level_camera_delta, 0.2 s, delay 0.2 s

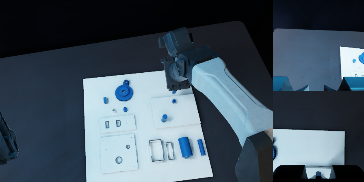R 122 686 327, -5 92 38, 99 -1 15, 9. L -287 518 126, -19 63 75, 97 1 23, 31. Camera 769, 0 91 42, 100 0 0

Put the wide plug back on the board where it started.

R540500528505494501491 L500500500500500500499
